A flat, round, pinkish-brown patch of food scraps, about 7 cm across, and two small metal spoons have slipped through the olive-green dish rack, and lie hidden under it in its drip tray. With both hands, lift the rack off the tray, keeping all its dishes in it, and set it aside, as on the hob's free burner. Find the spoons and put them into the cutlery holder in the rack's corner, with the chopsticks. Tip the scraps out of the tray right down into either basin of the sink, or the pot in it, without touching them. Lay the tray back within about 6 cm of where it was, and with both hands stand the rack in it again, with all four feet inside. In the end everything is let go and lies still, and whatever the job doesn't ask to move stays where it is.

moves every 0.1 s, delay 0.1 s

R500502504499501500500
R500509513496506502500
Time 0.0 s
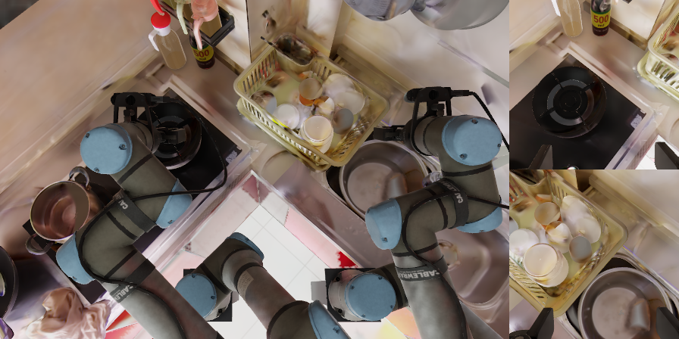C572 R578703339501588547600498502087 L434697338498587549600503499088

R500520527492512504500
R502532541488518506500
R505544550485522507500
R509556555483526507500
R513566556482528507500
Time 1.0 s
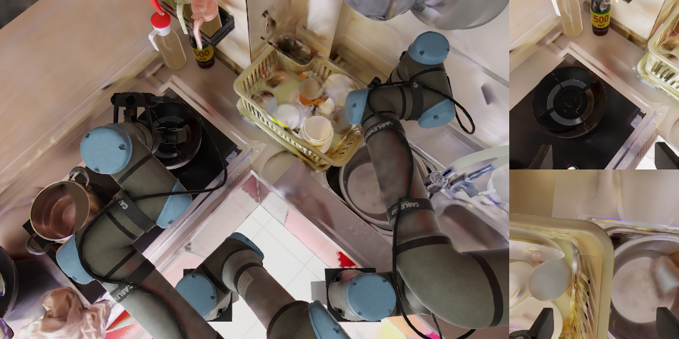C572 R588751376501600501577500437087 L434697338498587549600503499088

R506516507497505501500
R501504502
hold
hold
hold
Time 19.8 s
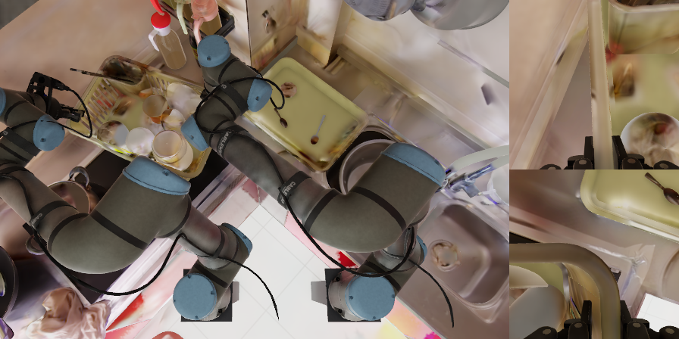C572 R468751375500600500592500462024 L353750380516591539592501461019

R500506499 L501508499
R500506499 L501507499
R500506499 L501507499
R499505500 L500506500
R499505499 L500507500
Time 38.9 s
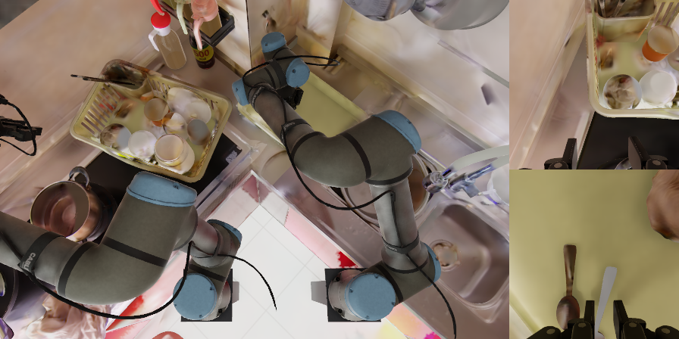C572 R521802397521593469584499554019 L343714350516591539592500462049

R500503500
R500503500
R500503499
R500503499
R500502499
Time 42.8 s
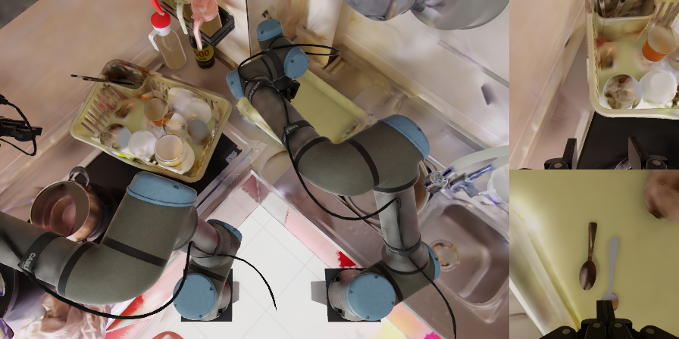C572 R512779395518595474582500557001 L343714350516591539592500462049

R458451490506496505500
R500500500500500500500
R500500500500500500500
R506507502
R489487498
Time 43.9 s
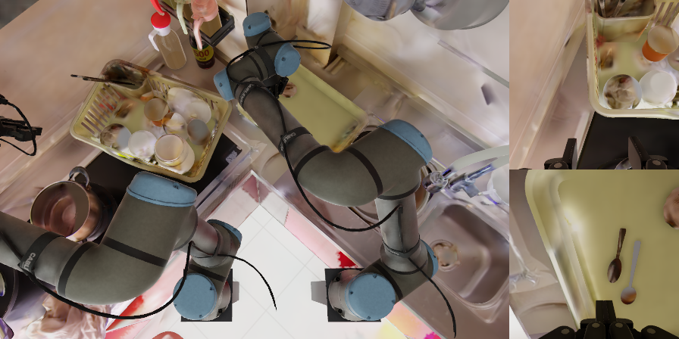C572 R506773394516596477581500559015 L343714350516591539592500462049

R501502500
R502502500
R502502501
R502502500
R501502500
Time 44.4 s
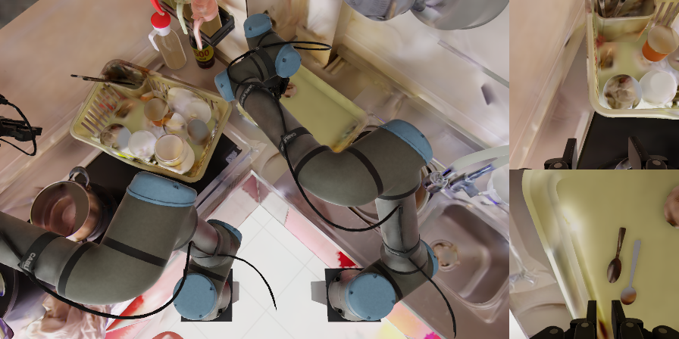C572 R507774394516596477581500558016 L343714350516591539592500462049

R502502500
R502502501
R502501500
hold
hold
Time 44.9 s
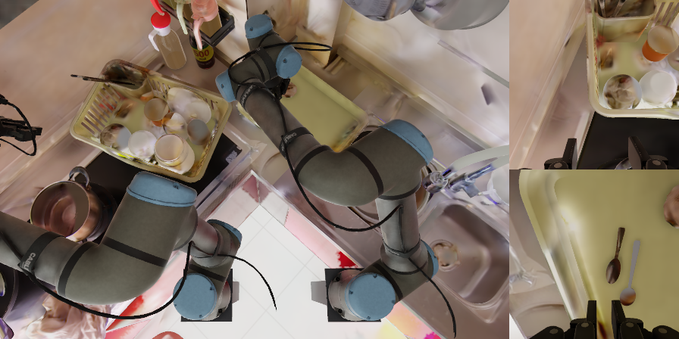C572 R507774394516596477581500558016 L343714350516591539592500462049

hold
R516526501494502496500
R547573498483506488500
R561592495478508485500
R541561494486506490500
R513518498496502497500
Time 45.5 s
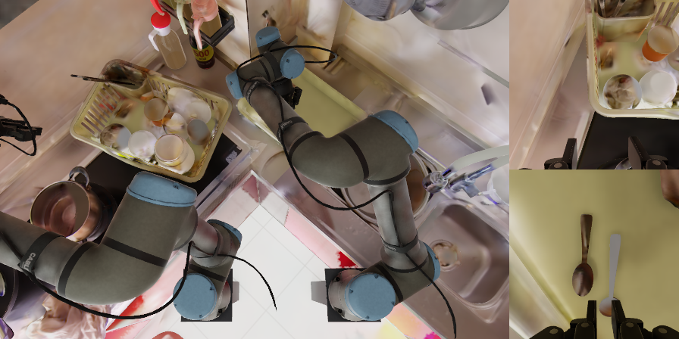C572 R524799393526586457585500552016 L343714350516591539592500462049

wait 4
R499501500
R499502500
R500503500
R500504500
R501505500
R501505499
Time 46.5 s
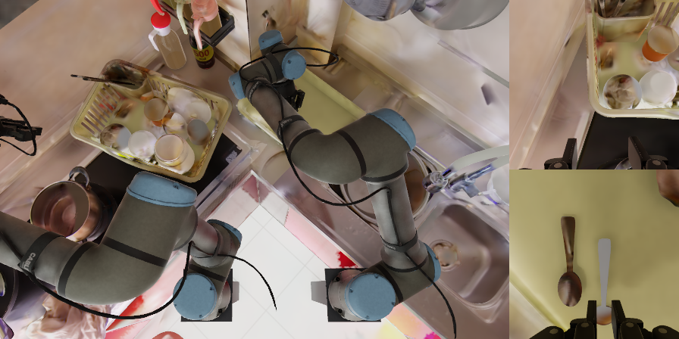C572 R524799393526587458585500552016 L343714350516591539592500462049

R501505499
R501503499
R500503500
R501504500
R501505500
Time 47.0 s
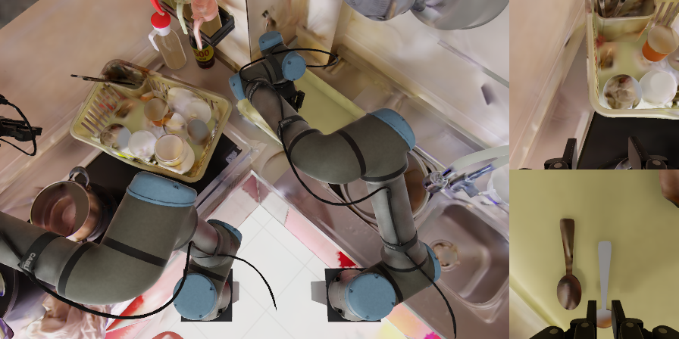C572 R524800393526587458585500552016 L343714350516591539592500462049

R500505500
R501505499
R501505499
R501504499
R500503500
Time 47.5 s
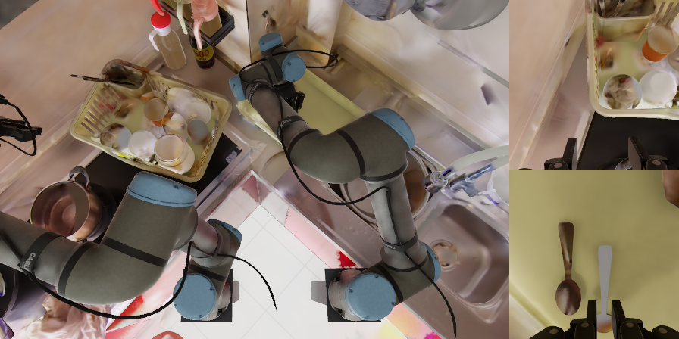C572 R524801393526587458585500552016 L343714350516591539592500462049

R500504500
R500504500
R500504500
R500504500
R501505500
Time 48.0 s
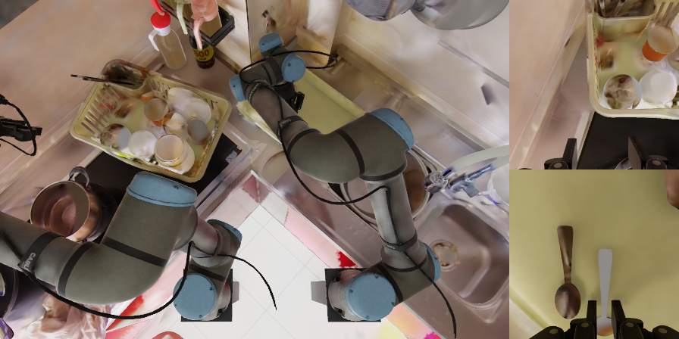C572 R524802393526587458585500552016 L343714350516591539592500462049

R501505499
R501504499
R500500500
hold
R500499500
hold
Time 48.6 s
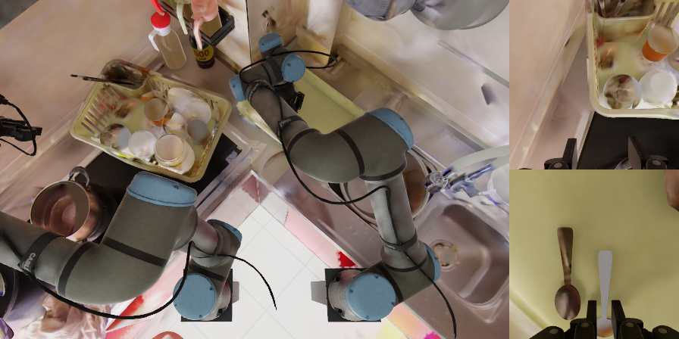C572 R524802393526587458585500552016 L343714350516591539592500462049

hold
hold
hold
R500502500
R500502500
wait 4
R500501500500500500485
R500501500500500500485
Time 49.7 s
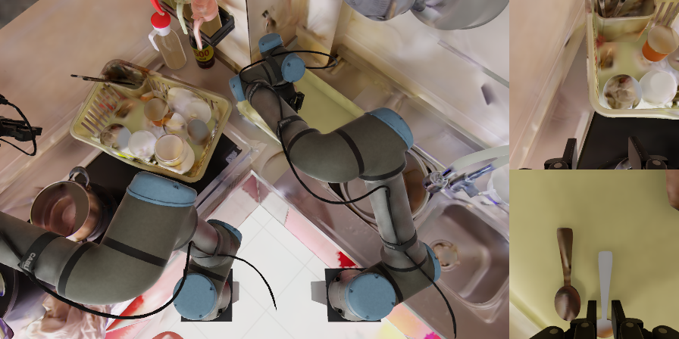C572 R524802393526587458585500552014 L343714350516591539592500462049

R500501500500500500486
R500501499500500500495
R500500499500500500495
R500501499500500500495
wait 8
R500499499
R500497499
R500495499
R500493499
R500490500
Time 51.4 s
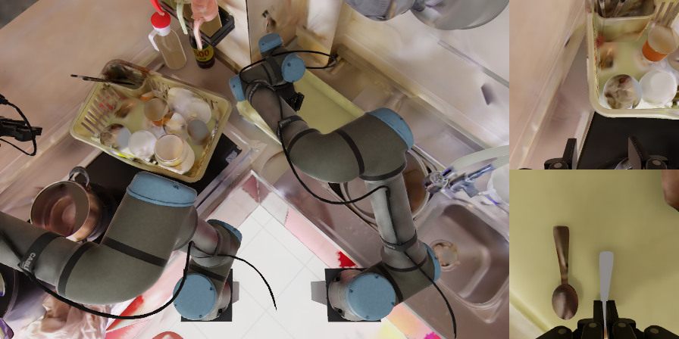C572 R524801393527586457585500552006 L343714350516591539592500462049

R500489500
R500491500
R500495500
R500498500
hold
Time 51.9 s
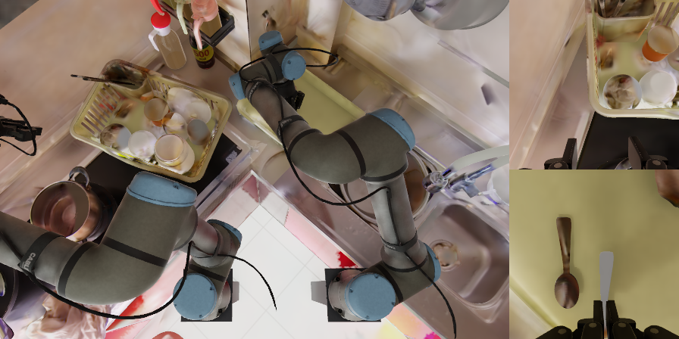C572 R524799393526587458585500552006 L343714350516591539592500462049

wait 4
R499482500
R498465500
R482451500505498504495
R468452498509496507495
R457452497512494510495
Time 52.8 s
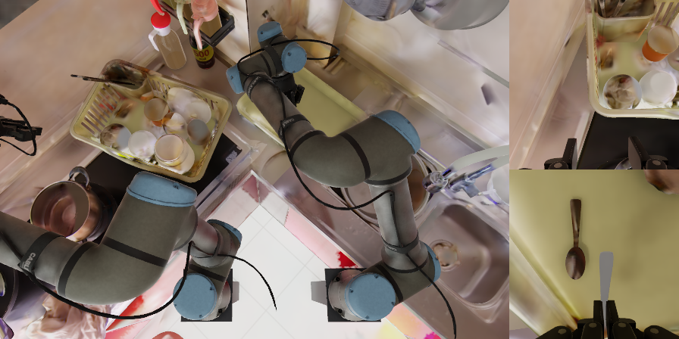C572 R518785393524590463584500554006 L343714350516591539592500462049

R457452497511494510495
R456452497511494510495
R455452497511494510495
R455453497511493510495
R455453498511493510495
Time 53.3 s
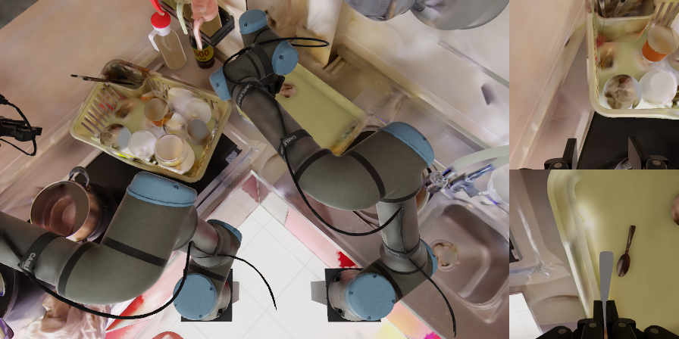C572 R499763392512597481578502562006 L343714350516591539592500462049

R456453497511493510495
R456452498511494511495
R455451497511493511495
R455451498510493511495
R455451497510493511495
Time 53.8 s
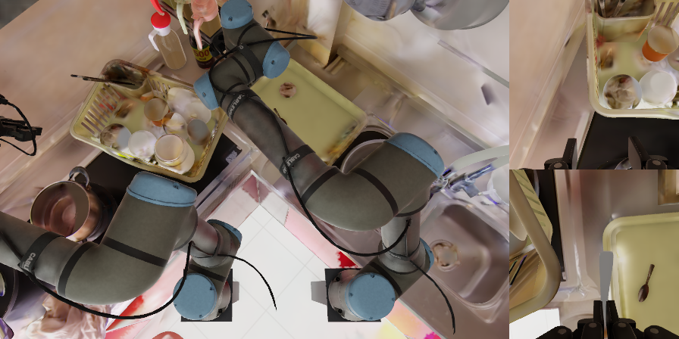C572 R479741391497600498571503571006 L343714350516591539592500462049

R455451498510493512495
R471470498507496507495
R487487500503498503495
hold
hold
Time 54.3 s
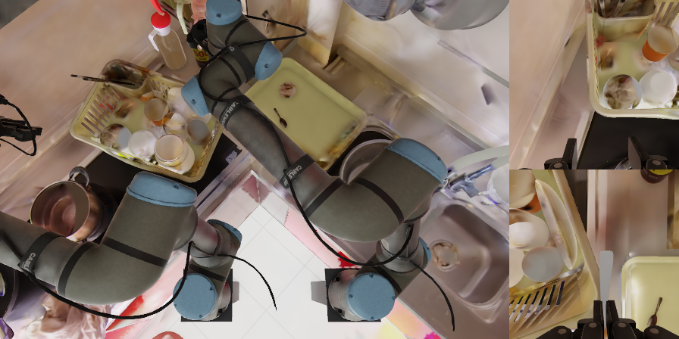C572 R468729390487599507566504575006 L343714350516591539592500462049

hold
hold
R489501505501499502495
R459498518505496506495
R419495534510493512495
R382492542514490516495
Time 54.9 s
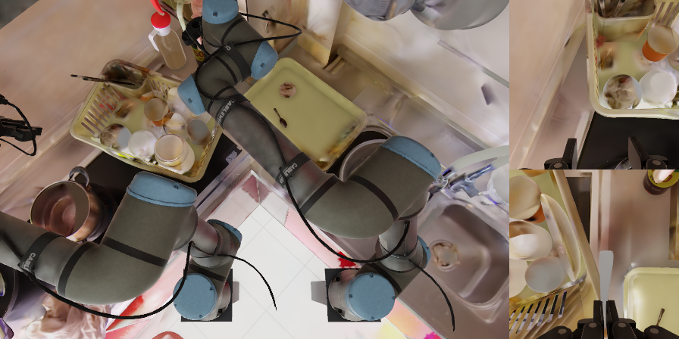C572 R455728396480597512563504578006 L343714350516591539592500462049

R364493541515488520495
R359494532516486520495
R372497520515487520495
R397496509513490516495
R434498502508493511495
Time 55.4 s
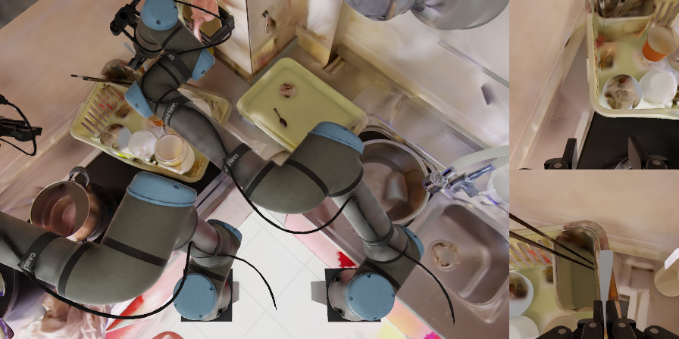C572 R398725410449582527547501588006 L343714350516591539592500462049

R470499500503497505495
R491501499
hold
hold
hold
